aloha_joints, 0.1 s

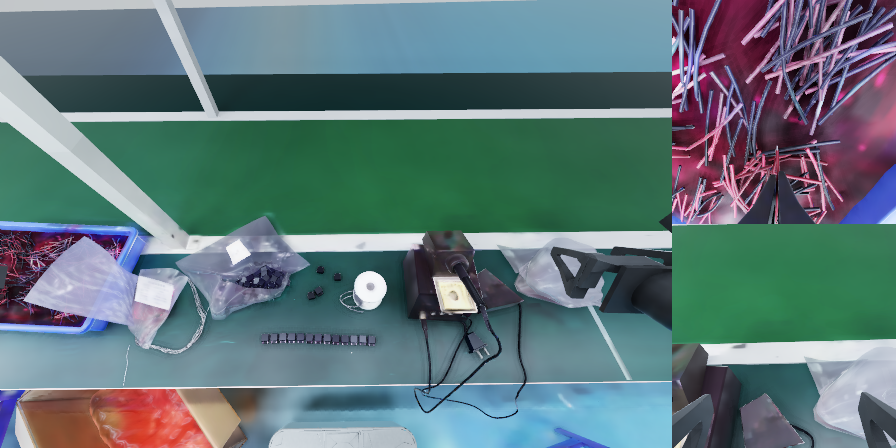R joints 29 -44 -5 126 -55 -32 -27, 470 -360 257, 83 -1 -56, -2 -100 -1, 89. L joints 20 68 -44 -54 -13 -5 46, 477 762 66, 20 11 -97, -95 -22 -22, 2. Camera 305 23 605, 54 0 -84, -1 -100 0
[0.343, 1.184, -0.766, -0.950, -0.219, -0.095, 0.804, 0.02, 0.504, -0.760, -0.084, 2.195, -0.959, -0.567, -0.465, 0.98]

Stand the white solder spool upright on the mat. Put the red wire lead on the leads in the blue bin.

[0.347, 1.170, -0.768, -0.928, -0.230, -0.105, 0.785, 0.00, 0.502, -0.757, -0.076, 2.199, -0.952, -0.568, -0.477, 1.00]
